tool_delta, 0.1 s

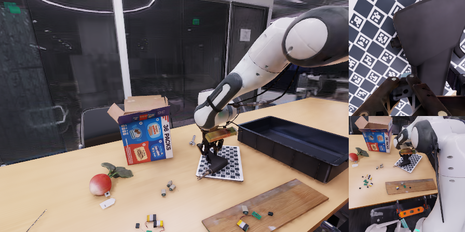R 176 481 743, 11 99 0, -94 10 -32, 44. Camera 506, -1 32 95, 100 2 0

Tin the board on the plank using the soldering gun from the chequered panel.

R501502502500501500461
